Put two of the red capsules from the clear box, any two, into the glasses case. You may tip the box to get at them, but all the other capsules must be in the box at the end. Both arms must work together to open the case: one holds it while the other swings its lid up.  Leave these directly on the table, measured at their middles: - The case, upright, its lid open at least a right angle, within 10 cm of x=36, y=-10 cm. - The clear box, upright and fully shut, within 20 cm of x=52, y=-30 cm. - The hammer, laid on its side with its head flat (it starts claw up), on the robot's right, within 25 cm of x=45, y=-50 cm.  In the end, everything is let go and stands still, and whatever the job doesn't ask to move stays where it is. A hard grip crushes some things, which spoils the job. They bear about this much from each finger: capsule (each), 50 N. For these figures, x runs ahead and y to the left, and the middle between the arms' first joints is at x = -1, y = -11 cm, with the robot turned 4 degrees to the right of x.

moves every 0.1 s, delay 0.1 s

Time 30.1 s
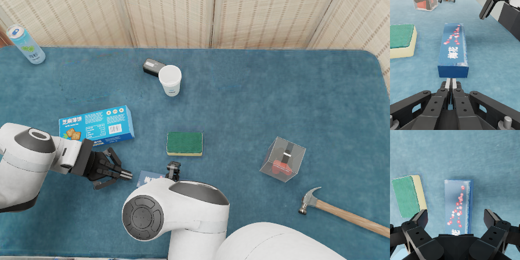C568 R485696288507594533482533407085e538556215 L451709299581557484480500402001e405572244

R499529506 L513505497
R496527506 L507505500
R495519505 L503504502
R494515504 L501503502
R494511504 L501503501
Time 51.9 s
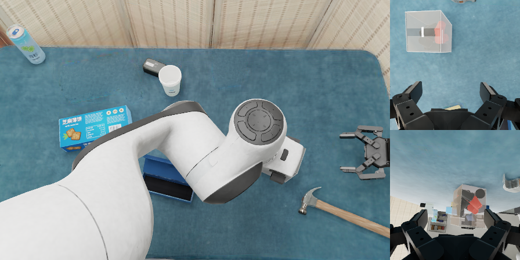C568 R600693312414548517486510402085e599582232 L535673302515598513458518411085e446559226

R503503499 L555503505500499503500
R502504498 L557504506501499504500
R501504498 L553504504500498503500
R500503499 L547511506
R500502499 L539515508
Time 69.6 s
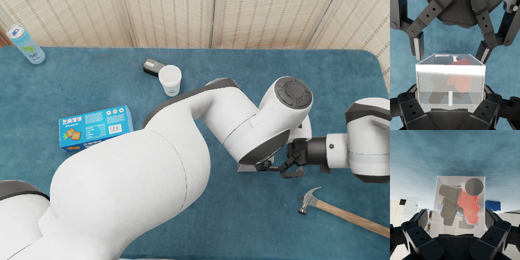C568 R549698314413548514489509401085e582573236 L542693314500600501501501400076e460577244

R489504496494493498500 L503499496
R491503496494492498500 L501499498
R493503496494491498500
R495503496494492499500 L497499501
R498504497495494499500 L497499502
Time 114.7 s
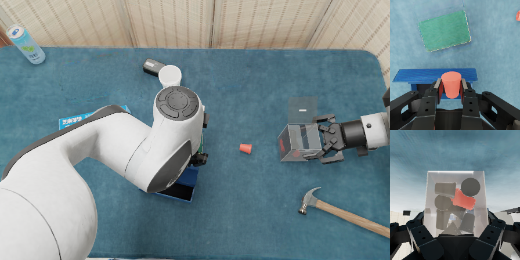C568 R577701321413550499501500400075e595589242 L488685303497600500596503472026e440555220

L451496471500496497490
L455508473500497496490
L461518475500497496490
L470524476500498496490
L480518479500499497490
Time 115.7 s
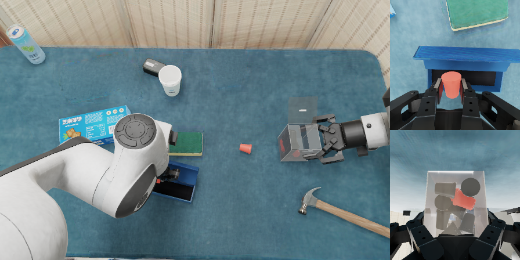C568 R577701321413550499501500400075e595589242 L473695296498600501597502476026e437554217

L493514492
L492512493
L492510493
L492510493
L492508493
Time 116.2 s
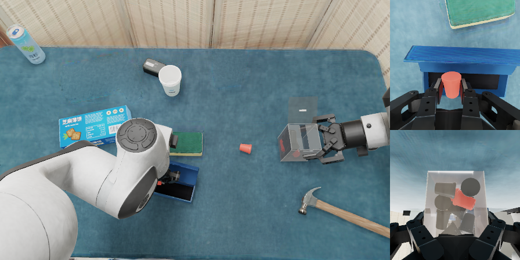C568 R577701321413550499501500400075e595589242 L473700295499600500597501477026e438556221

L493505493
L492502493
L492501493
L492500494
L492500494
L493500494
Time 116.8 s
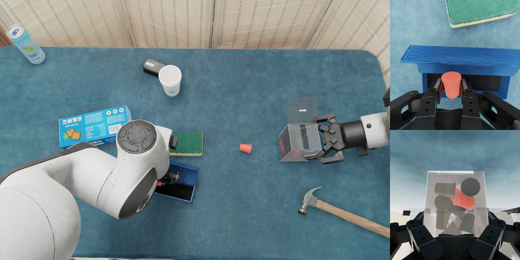C568 R577701321413550499501500400075e595589242 L472702295499600500597501477026e439556223

L495499494
L497497495
L500496496
L502495497
L502494498
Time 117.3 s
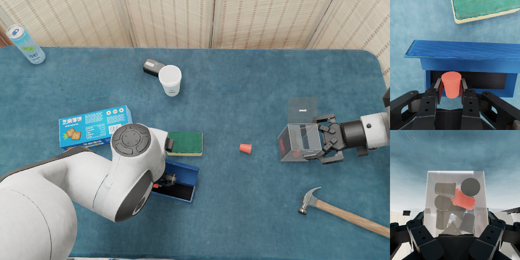C568 R577701321413550499501500400075e595589242 L470703294499600500597500477026e438556223

L501495498
L500497499
hold
hold
hold
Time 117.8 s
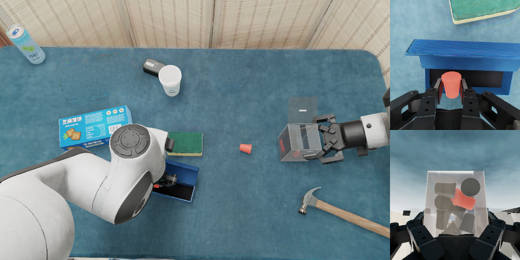C568 R577701321413550499501500400075e595589242 L471701294500600500597500477026e438556221

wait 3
L501506498
L501512497500501500490
L501518497
L501524499
L502528502
L503531504
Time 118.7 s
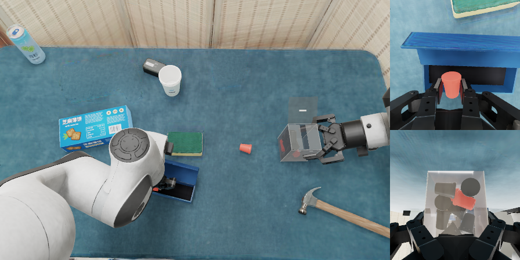C568 R577701321413550499501500400075e595589241 L470704292500600500597500477026e438556222

L503526505
L502520506
L502513507501501501514
L502509509501501501514
L502506509501501501514
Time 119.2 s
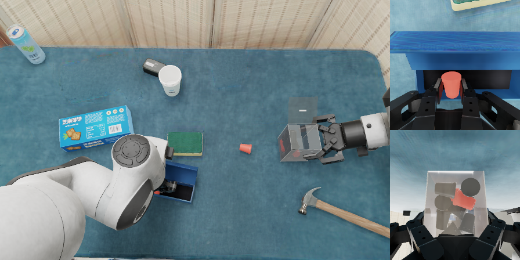C568 R577701321413550499501500400075e595589241 L470709291501600499597499477029e440558227

L502505507501501501509
L503504504
L502502501
hold
hold
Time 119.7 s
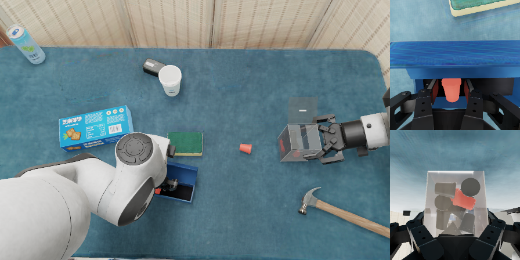C568 R577701321413550499501500400075e595589241 L471711293500600500597500475040e440559229

hold
L499498500
hold
L499475499
L499453498
L499431497
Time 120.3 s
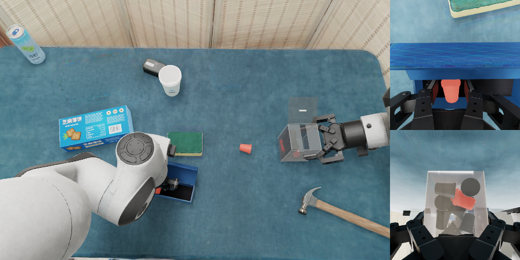C568 R577701321413550499501500400075e595589241 L471710293500600500597500476040e440559227

L500415495
L516421498
L533434501
L545460504498500497500
L552483506497499497500
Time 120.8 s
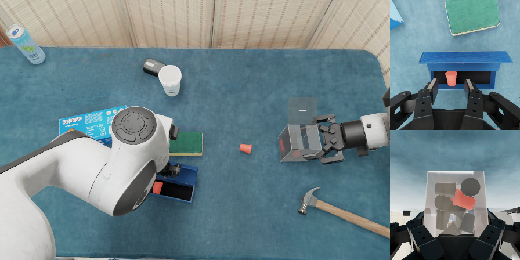C568 R577701321413550499501500400075e595589241 L475685297498600503597503475040e436552212

L553498507496498498500
L539505504495498498500
L539508507495499499500
L540507510495499499500
L545504513496499499500
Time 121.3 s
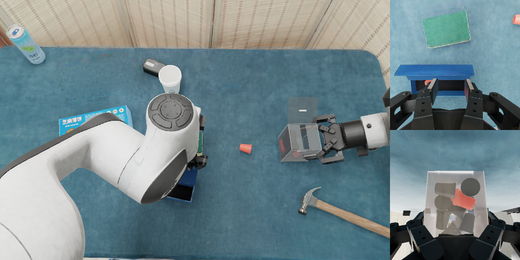C568 R577701321413550499501500400075e595589241 L490682301499600503597501476040e440554216

L536503510497500500500
L537504510497500500516
L539505511497500501516
L544505513497500501515
L535504510
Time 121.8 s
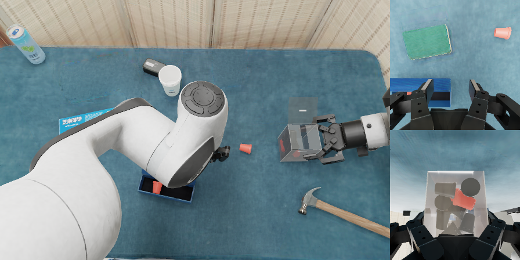C568 R577701321413550499501500400075e595589241 L504683307500600503597500478055e445558224

L536510510
L536516511
L539521512
L531517509
L533520509
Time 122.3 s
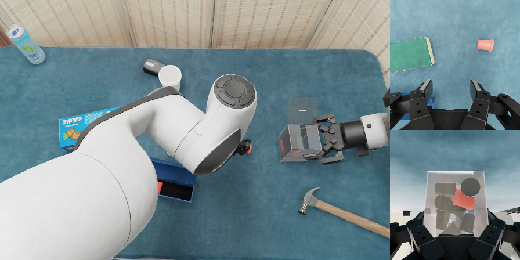C568 R577701321413550499501500400075e595589241 L516687312500600502598500478056e451564232

L533522510
L535523511498500500500
L529519509
L526517509
L523514508
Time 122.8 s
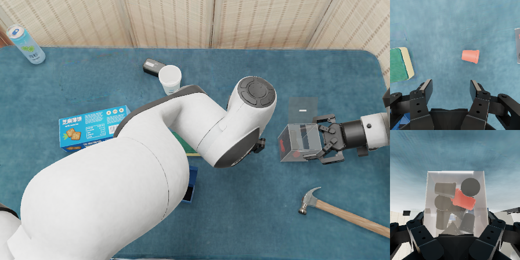C568 R577701321413550499501500400075e595589241 L527695315501600501598500478056e457572240

L521511508
L519509506
L516507505
L513506504
L512505503
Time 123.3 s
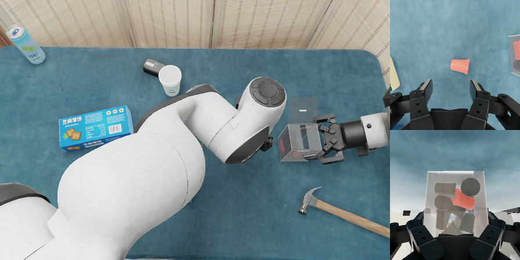C568 R578701321413550499501500400075e595589241 L533700318501600502598499478056e462578244

L511504502
L511503502
L511503502
L508501501
L506500500
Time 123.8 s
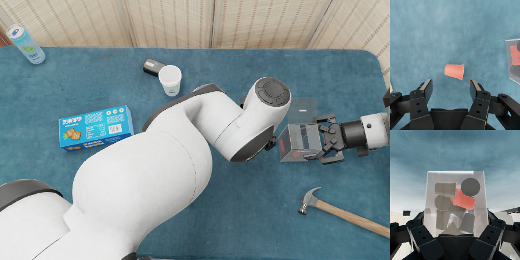C568 R578701321413550499501500400075e595589241 L536703319501600502598499478056e464581245

L504499499
L503498498
L503497498
L503497498
L503498499
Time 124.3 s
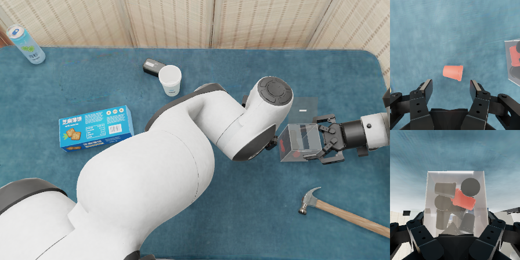C568 R578701321413550499501500400075e595589241 L537703320500600501598500478056e464582246

L502500499
hold
hold
hold
hold
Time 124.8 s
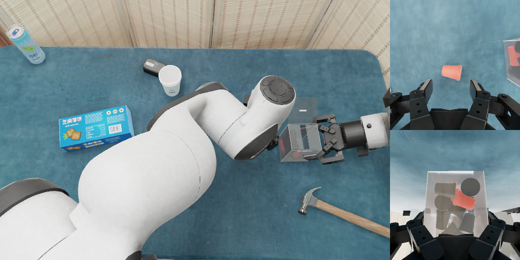C568 R578701321413550499501500400075e595589241 L537703320500600500598500478056e465582246

hold
hold
R500501500500500500514 L504507506500505500500
R500501500500500500509 L507514513499511500500
R500501500500500500509 L507521512499511500500
R499500500500499500507 L505526511500508500500
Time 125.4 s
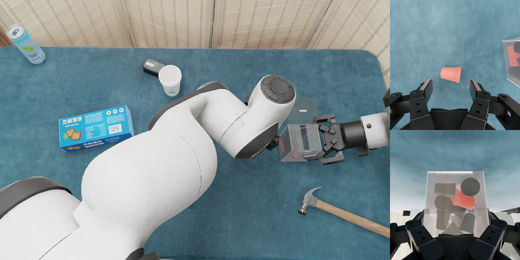C568 R578702321414550500500500400081e595589241 L538704321500600500596500474056e465584247

R512494503 L503528507500504500500
R526490506 L501527505501503500500
R540487507 L501518505501503499500
R548486507 L501509506502503499500
R552487507501498502500 L501502506502503499500
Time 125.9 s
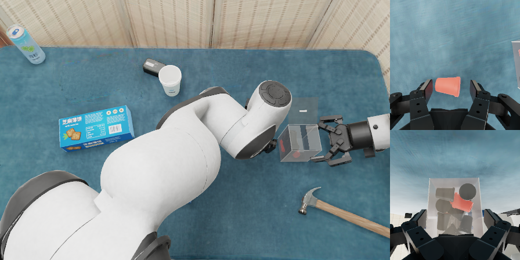C568 R584701321415552500500500400085e596590241 L539713321499600498596500470056e467590250

R552490508501498503500 L501498506502502499500
R536496507500498504500 L500498505502502499460
R521499507500498504500 L500499504502502500460
R509502506500498503500 L499500504502502500460
R503501505499497503500 L499500502501501500460
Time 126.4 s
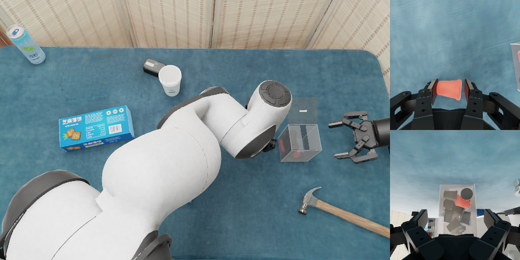C568 R598698322415552502499501400085e600594240 L540713322500600499595500469037e468591251

R502499504499497503500 L499501501501501500467
R502497504500497502500 L498501501501500500467
R504498506 L498501500500500500467
R505498506 L498501499
R504497504 L499501498
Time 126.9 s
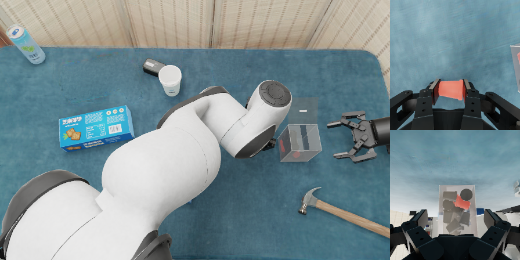C568 R597699322414551499501500400085e601596241 L539713323500600500595500468033e468591251

R503498502 L499501498
R502498500 L499500498
R500498513500500501460 L499485497
R499498527500500500460 L498470497
R499500529500500500460 L498468497
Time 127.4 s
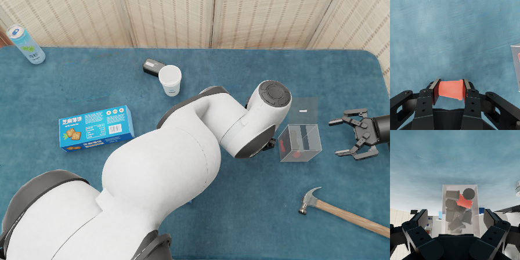C568 R599698325413550499501500400077e602599242 L539713324500600500595500468033e467590250

R498502537500500500460 L491458492
R498504541500499500460 L483452486
R498504535500499499460 L482460483
R493504536500499499466 L474462477497498500490
R488504536500499499481 L468465472497498500490
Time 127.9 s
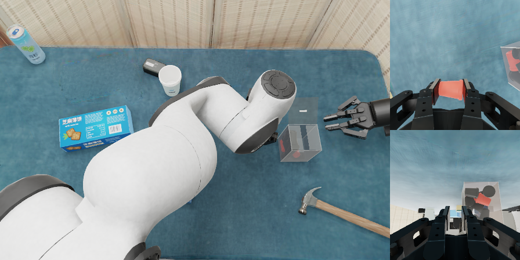C568 R598697337413549500500500400012e602608246 L538701324500600503595501468033e465584247

R488502530 L471472473497498500490
R479501522 L468470470497497499490
R471501515 L466468469497497498490
R473500509 L472473472497497498490
R469496508 L470471471497497497490
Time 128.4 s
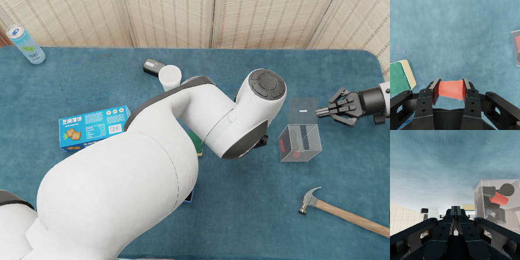C568 R592697345413549498502500400001e600614251 L527693319497600502595503469033e459573241

R465492506 L468471470497497497490
R469491503 L473475473498497497490
R475476502 L469478472498497497490
R482462502 L466481469498497497490
R488461502501503499499 L470485472498497497490
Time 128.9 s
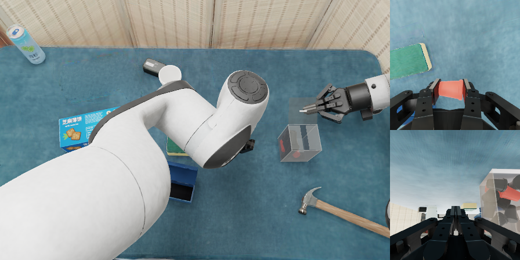C568 R584695347413549496504500400001e597611251 L517686312497600502596503471033e452565233

R491456497501503499499 L467488470498497497490
R491453491 L465490469498497497490
R491460489 L469491472498498497490
R491461478 L466491471499497497490
R491463468 L464491470499497497490
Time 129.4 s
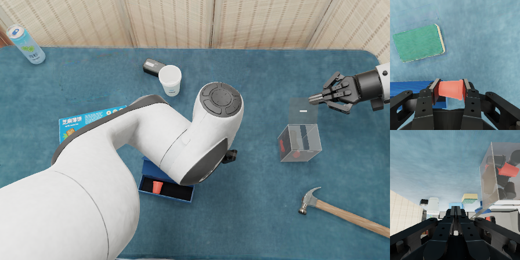C568 R583681347414551497504501400001e595601249 L506685305497600501596503472033e446559225

R491470468499503502499 L468491473499497497490
R490478459 L466492472499497497490
R490484453 L463493472499497497490
R489490456 L468493475499497497490
R489501454503502501499 L469502476500497497490
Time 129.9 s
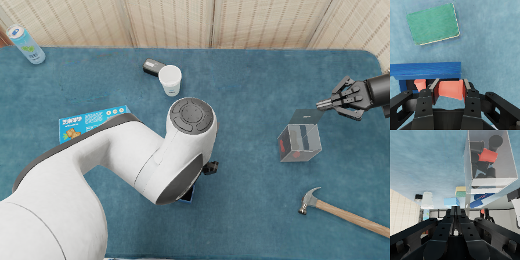C568 R584673337414550496503498400001e594589242 L494685297497600500596503473033e442555218

R490510455503502500499 L472509477500497497490
R491512463503503500499 L478510480500497497490
R491518471503503499499 L485516484499497497490
R492520478503504499499 L491518489499497497490
R493520483503504499499 L495519493499498497490
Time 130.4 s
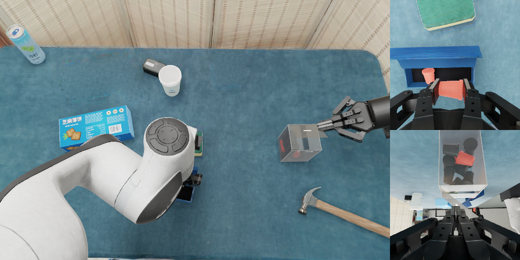C568 R583677324413549495504497400001e594583237 L486690291498600501597503474033e439554214

R494514488503503499499 L497516496499498497490
R495510492504503499499 L499517498499498498490
R496507495504503499499 L499516500499498498490
R496507497504503499499 L500516501499498498490
R496507497503503499499 L499515501
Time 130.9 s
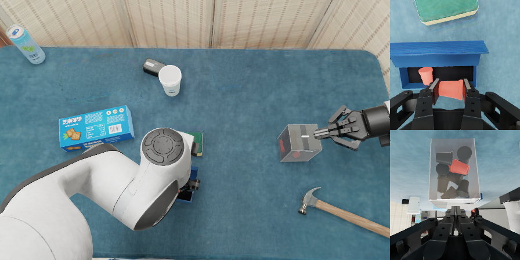C568 R582682321413550495504497400001e594582237 L485696290499600501597501474033e440554217

R496507497503503499499 L499514501
R496508497503503500499 L498513501
R496509498503503500499 L498512501
R496509498503503500499 L498511501
R497508499504503500499 L498508501
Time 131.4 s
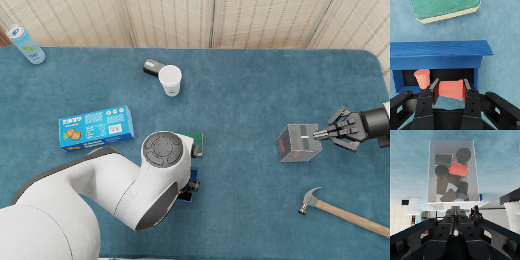C568 R582683320413550495504497400001e594583237 L485700290500600501597500474033e441556220

R497508499504503499499 L498505501
R497508499503503499499 L498503501
R497508499503503499499 L498502502
R497508499503503499499 L498502501
R497507498503503499499 L499502501
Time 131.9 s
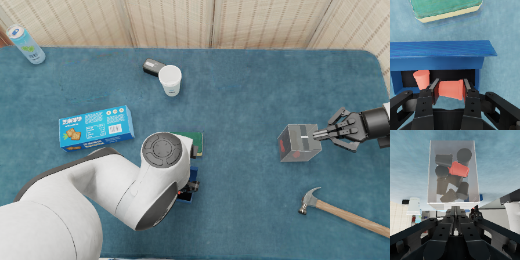C568 R582684321413549496503498400001e594583237 L485701290500600501597500475033e442556221

R497507498502502498499
R496507499501502498499
R497507499
R496507499
R497507499
R497507499 L502505499499497500490
R497507499 L502511499499495500490
R497507499 L503517499500495500490
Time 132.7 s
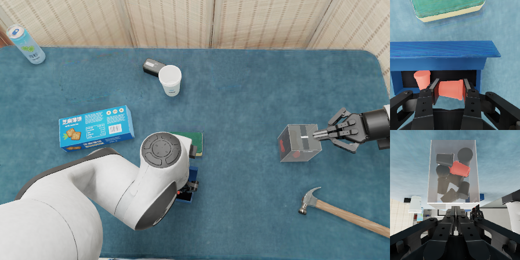C568 R582684320412548498502500400001e594582237 L484702290500600500597500476033e442557222

R497507499 L503521500500496500490
R496507499 L502523500
R497507499 L502523500
R497507499 L502516501
R497507499 L503509501
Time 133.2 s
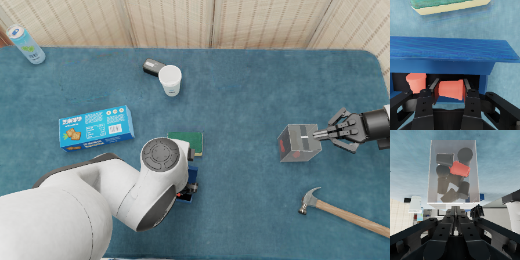C568 R582684320412548498502500400001e594582237 L484709289501600500598499480033e444559227

R497507499 L504502502501501501514
R497507499 L504499503501501502514
R497507499 L504498504501501502514
R497507499 L504498503501501502510
R497507499 L503498503
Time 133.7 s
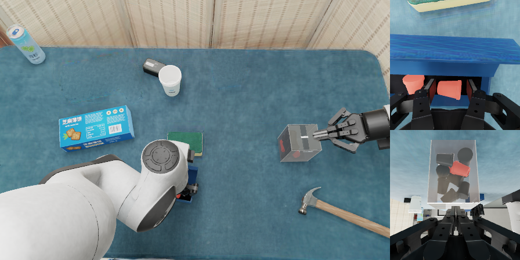C568 R582684320412548498502500400001e594582237 L484711289501600500598499480047e445560229

R497507499 L502499501
R497507499
R497507499
R497507499 L498501500
R497507499
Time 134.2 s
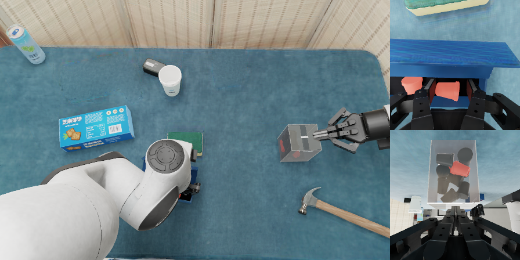C568 R582684320412548498502500400001e594582237 L485711290500600501598500479047e445560229

R497507499
R498493498501501497540 L500481497
R499478498501501497540 L499461495
R509474497501501497540 L499447495
R518471495500501498540 L500436494
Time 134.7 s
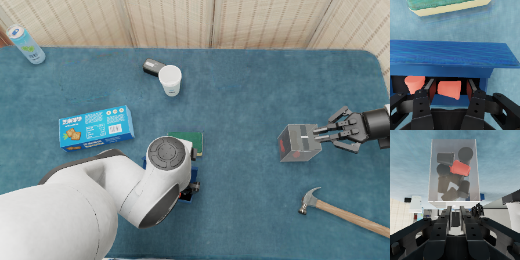C568 R583682321413549498502500400020e594582236 L485708290498600499598502479047e444559227

R521473493499501499534 L499439493
R527475492499500500522 L495441491500499497500
R531477492498500500509 L490445490500500496500
R529480493 L488454489499500496500
R520485494 L477460490499501496523
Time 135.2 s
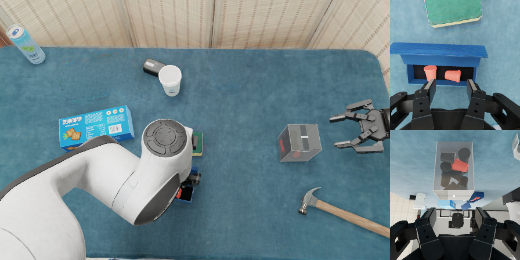C568 R591675320413550502500503400060e594580234 L484688291497600501598503480047e439553213

R510490496497498500500 L468467489499501497523
R503494497497497500500 L464473489499501497522
R500497497497497500500 L471481487499500496510
R500497497497497500500 L476484486500500496500
R500497498497497500500 L480487485500501496500
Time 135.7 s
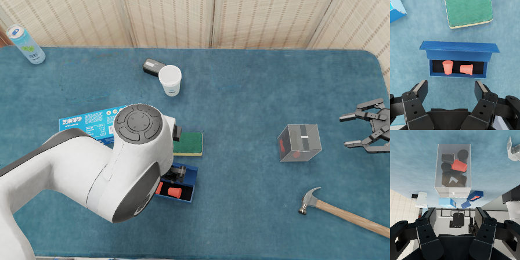C568 R595673319413550502499503400060e595580233 L475678292496600500598504480070e433551204

R500497499497498500500 L482488485499501496500
R500498501 L483488486499501496500
L484489487500501496500
L486489487500501495500
L488490487500501495500
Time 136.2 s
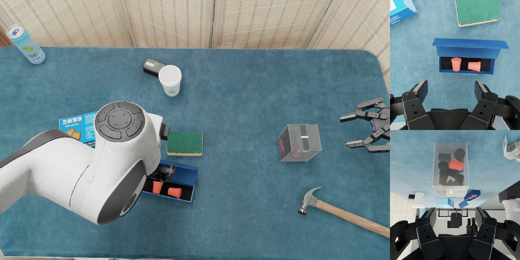C568 R595672319413550499501500400060e595580233 L469676292496600500598504480070e431550200

L488491487500501496500
L489491487500501496500
L491492486499501496500
L494493487499501496500
L496495487500501496500
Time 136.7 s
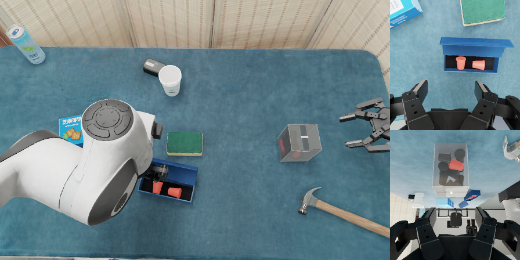C568 R595672319413550499502500400060e596581234 L466674291496600500598504480070e430550197

L497495487500501496500
L498496487500501496500
L498496487500501496500
L498496489500501496500
L499496492501500497500
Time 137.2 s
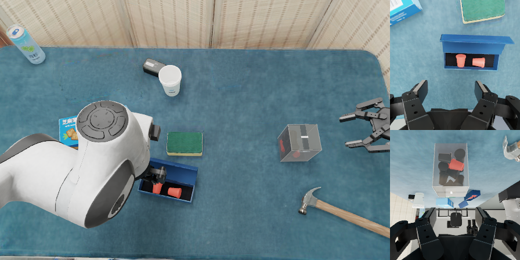C568 R595672319413550499502500400060e596581234 L465673290498600499598502480070e429550196

L500497496
L502498499
L503500502
L502502503
L502503504
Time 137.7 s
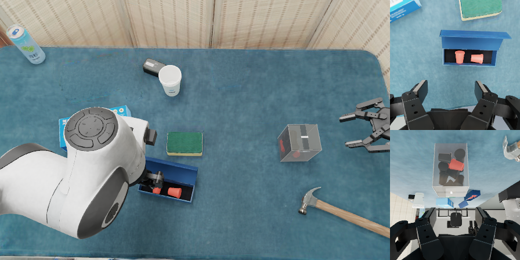C568 R595672319413550499502500400060e596581234 L464672287500600500598500480070e428550191

L501503504
L501503503
L501503503
L501503502
L501503502
L501503502
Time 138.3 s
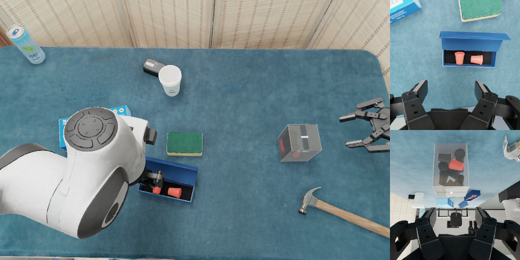C568 R595672319413550499502500400060e596581234 L465672288500600501598500480070e428550191

L501502502
L501501502
L501500502
L501499502
L501498502
